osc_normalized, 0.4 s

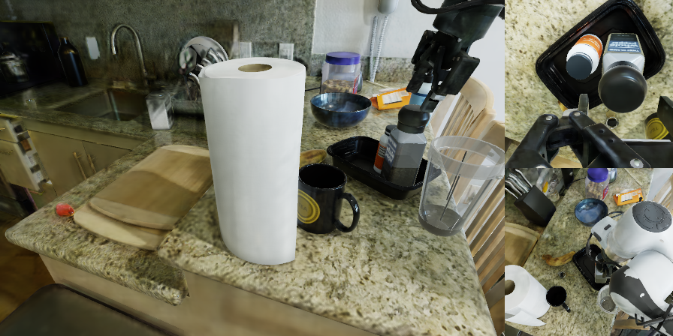R 501 16 195, 21 2 -98, -74 66 -15, 70. Camera 270 566 373, 68 -51 -53, -60 -80 -2

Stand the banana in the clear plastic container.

[0.300, 0.105, -0.077, 0.027, 0.043, 0.160, -0.59]
